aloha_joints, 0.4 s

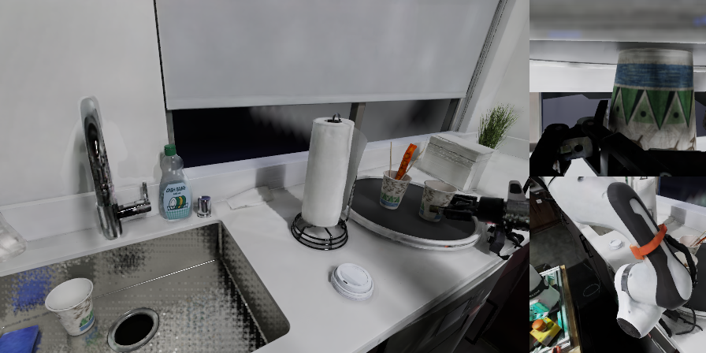R joints -19 32 -21 -126 113 104 -153, 589 -227 72, 87 41 -25, -43 91 1, 88. Camera 143 553 461, 83 -36 -42, -37 -93 5
[-0.331, 0.556, -0.372, -2.194, 1.972, 1.822, -2.672, 1.00]

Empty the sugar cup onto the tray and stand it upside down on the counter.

[-0.328, 0.571, -0.372, -2.178, 1.975, 1.840, -2.669, 1.00]
